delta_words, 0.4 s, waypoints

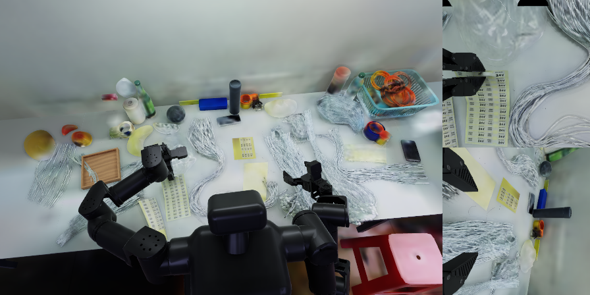R 314 1060 525, -31 57 76, 92 -3 40, 108. L -282 1129 511, 0 100 0, 26 0 -97, 9. Camera 1207, -2 86 52, 100 3 0

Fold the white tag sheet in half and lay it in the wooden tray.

L left 10 up 79 away 3 tipaway 6 tipleft 2 close 9
